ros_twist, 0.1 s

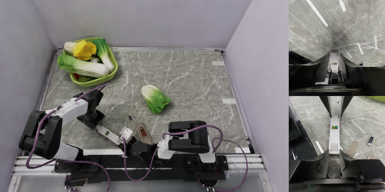R 104 107 18, 52 78 -34, 84 -55 0, 35. L 194 235 32, 9 14 -99, 83 -56 0, 40. Camera -191 19 969, 51 -3 -86, -1 -100 3

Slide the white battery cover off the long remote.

right_twist: {linear: {x: 0.000, y: 0.000, z: 0.000}, angular: {x: 0.00, y: 0.00, z: 0.00}}
right_gripper: {position: 0.023}
left_twist: {linear: {x: 0.006, y: -0.005, z: 0.000}, angular: {x: 0.00, y: 0.00, z: 0.00}}
left_gripper: {position: 0.040}
